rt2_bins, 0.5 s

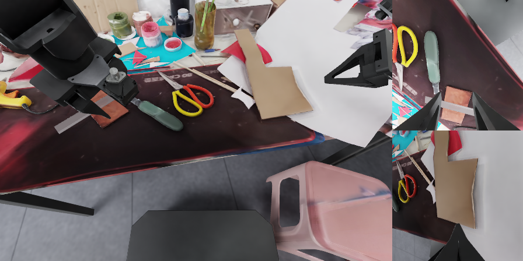R 479 -243 119, 38 47 -79, 16 -88 -45, 0. L 408 170 128, 6 -14 -99, -82 56 -13, 41. Base. Camera 215 29 364, 51 -1 -86, -1 -100 0

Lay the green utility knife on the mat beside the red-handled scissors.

0 128 128 128 128 128 128 255 128 127 129 127 128 128 149 128 128 128
